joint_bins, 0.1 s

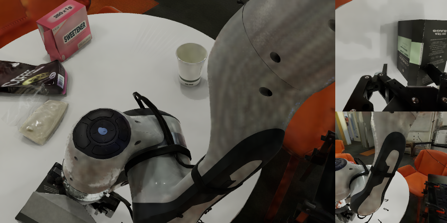R joints 35 42 -8 -107 -15 165 127, 627 321 84, 33 2 -94, 94 9 33, 80. Camera 326 486 755, 30 -54 -79, -87 -49 0

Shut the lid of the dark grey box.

129 119 128 126 127 119 125 232
